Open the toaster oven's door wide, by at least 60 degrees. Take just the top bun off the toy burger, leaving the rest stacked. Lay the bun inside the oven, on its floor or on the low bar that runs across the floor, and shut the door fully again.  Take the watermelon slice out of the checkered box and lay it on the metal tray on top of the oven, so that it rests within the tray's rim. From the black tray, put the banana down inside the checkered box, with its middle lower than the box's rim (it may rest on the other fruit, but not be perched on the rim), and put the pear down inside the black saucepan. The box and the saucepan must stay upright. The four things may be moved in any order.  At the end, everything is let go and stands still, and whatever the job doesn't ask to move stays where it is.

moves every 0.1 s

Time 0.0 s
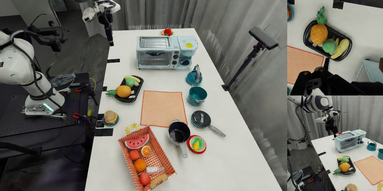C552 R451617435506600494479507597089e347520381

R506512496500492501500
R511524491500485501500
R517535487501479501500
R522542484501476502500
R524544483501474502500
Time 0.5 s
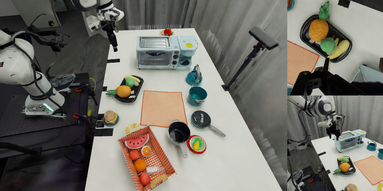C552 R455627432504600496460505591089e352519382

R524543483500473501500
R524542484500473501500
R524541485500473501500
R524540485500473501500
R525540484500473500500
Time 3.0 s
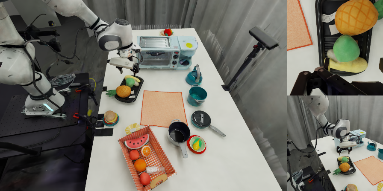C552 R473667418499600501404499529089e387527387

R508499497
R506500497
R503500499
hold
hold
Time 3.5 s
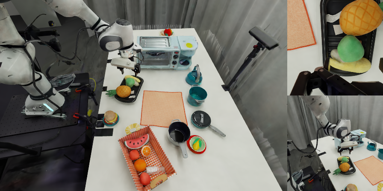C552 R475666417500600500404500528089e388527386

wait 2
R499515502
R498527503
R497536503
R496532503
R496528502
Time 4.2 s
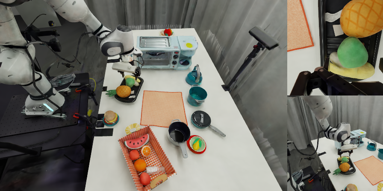C552 R474675418500600501404500527089e393530387

R498523501
R499519501
R500516501
R500514501
R500512501
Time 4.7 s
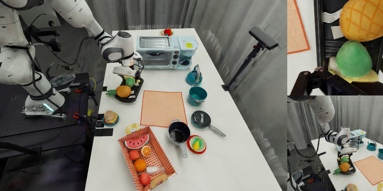C552 R474682418500600501404499527089e398533388

R500510501
R500508501
R501507501
R501508501
R501506501
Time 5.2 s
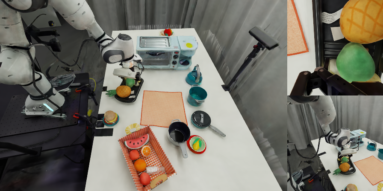C552 R474685418500600501404499527089e400535389

R500504502
R500502502
hold
hold
hold
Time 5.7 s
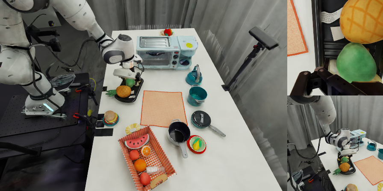C552 R474686418500600501404500527089e401535389

hold
hold
hold
hold
hold
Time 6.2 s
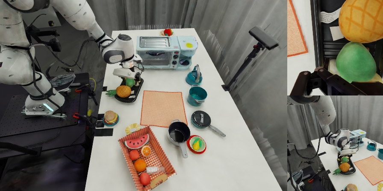C552 R474686418500600500404500529089e401535390

hold
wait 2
R500500500500499500460
R500500500500499500460
R500500500500500500460
R500500500500500500460
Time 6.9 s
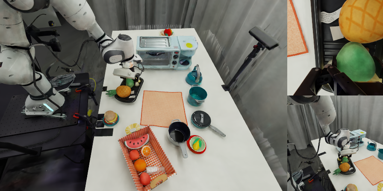C552 R474686418500600500404500528062e401535390

R500500500500500501460
R499500500500500501460
R499500500500500501460
R499500500500500501460
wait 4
R499477500
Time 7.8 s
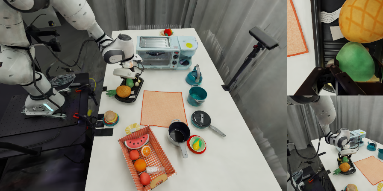C552 R474686418500600500404500528059e400535389

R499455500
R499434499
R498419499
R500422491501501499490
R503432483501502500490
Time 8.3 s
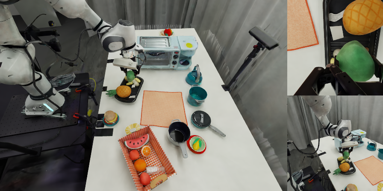C552 R477665417500600499404500529055e390528387

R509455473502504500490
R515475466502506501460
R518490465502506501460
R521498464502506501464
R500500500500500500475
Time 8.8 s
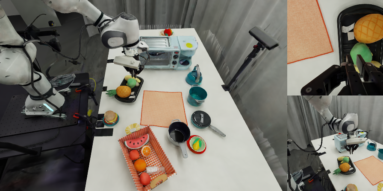C552 R484656404501600498407502536010e385526383

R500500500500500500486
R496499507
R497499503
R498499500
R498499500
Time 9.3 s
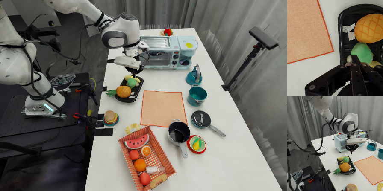C552 R484656405501600498406502535000e386526383

R494505507500499500540
R491512513501497500540
R488518520501496501540
R487523524501495500540
R488525525502494499540
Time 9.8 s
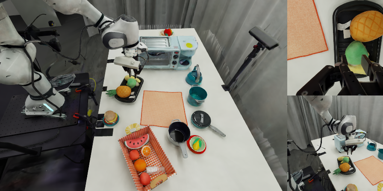C552 R481660410499600498405499532038e388527384

R489526525502494499540
R490528522502495499540
R491529519502495498537
R494535514501496498527
R495538509501497498517
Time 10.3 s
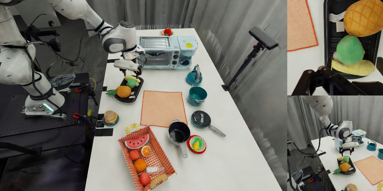C552 R477671417498600500404498526085e393530387

R497537505501498498507
R499527503
R500523502
R501518501
R502516501
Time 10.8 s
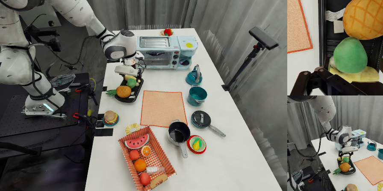C552 R476681418497600500403497525089e399533388

R502515500
R502514500
R503513500
R503511499
R504510499
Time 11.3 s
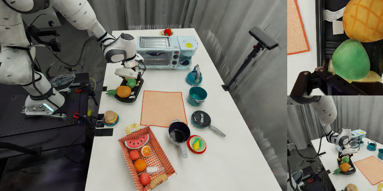C552 R475685418497600501403497525089e402535388

R504510499
R504507500
R504505500
R504503500
R505502500
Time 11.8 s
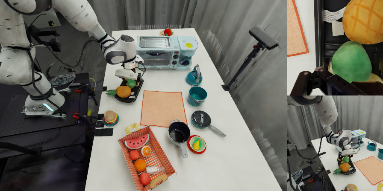C552 R475687417498600501403497525089e403536388

R505501500
R503501500
hold
hold
hold
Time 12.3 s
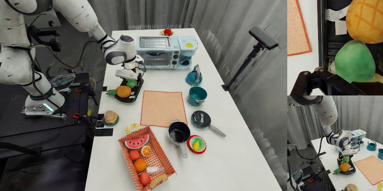C552 R476687418500600501403500525089e403537389

hold
hold
hold
R499500500500500500460
R499500500500500500460
R499500500500500500460
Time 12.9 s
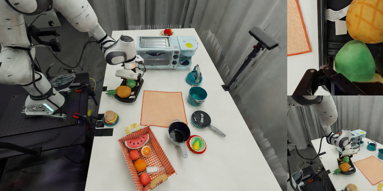C552 R476687418500600501403500525071e403537389

R499500500500500500460
R499500500500500500460
R498500500500500500460
R498500500500500500460
R498500500500500500460
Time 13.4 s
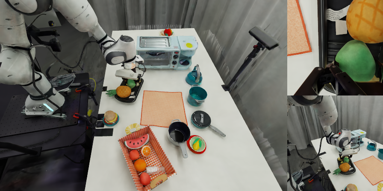C552 R477687418500600501403500525059e403536389

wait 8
R500489499
R500479499
R500459499
R500441500
R500426498
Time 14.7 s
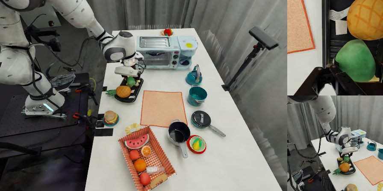C552 R477679417501600500403501525059e398533388

R499419497500501502490
R506429486501503502490
R513442476502505502490
R521465467503506502490
R526483463503506503490
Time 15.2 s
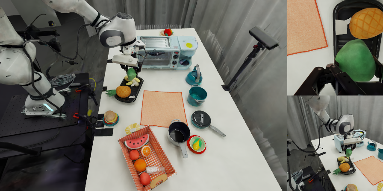C552 R481657409503600498405503531059e385526384

R530494462503506503490
R525499474503504503490
R527501476503504503490
R529501476503505503490
R533501471503506503490
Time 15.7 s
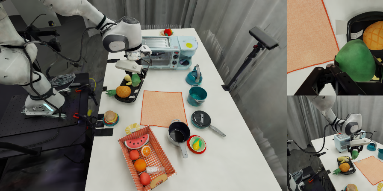C552 R488657396503600497408504539059e388527381

R530500476503504503490
R531500474504504503490
R532501473504505503490
R535501469504506503490
R530501476504504503490
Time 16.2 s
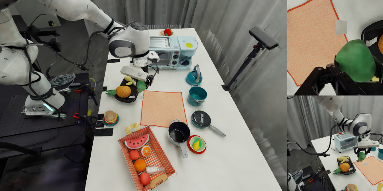C552 R497657384502600497412503547059e394530379

R532501474504504503490
R533501473504505503490
R536501469504506502490
R531501475504504502490
R532502474504504502490
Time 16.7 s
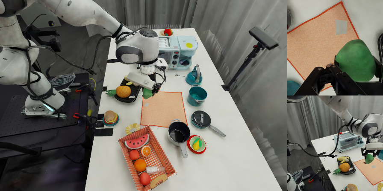C552 R505657372502600497416503554059e400533376

R533502473504504502490
R536502469504505502490
R531502475504504502490
R532502473505505502490
R533502472505505502490
